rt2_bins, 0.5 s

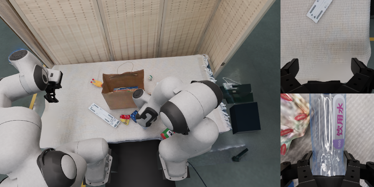R 258 -125 38, -12 -27 -96, -72 -64 27, 46. L 327 420 341, 0 0 -100, -100 2 0, 85. Camera -122 -35 1132, 47 -2 -88, -6 -100 -1

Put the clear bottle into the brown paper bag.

0 135 137 206 127 126 117 164 128 128 128 128 128 128 0
